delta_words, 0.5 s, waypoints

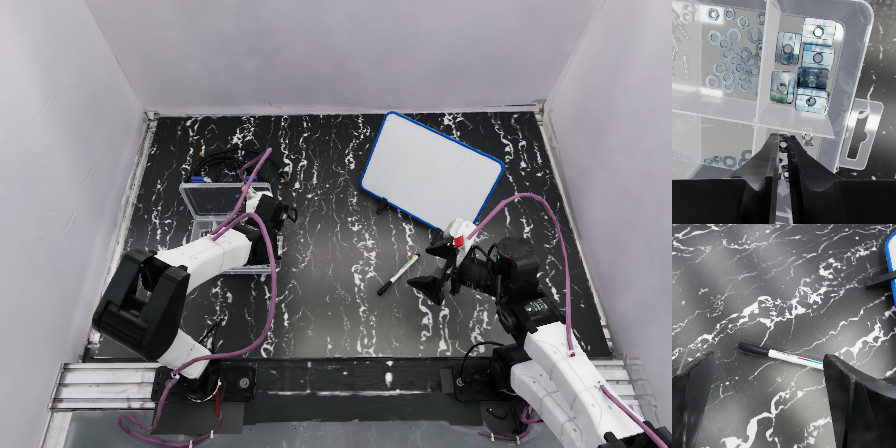R 171 820 389, -82 27 50, 53 2 85, 77. L -182 933 469, -17 84 52, 98 10 15, 7. Camera 957, -1 86 51, 100 1 0

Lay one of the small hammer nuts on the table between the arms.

R right 0 tipaway 0 open 1 L right 1 up 10 away 2 tipaway 1 tipright 1 close 7
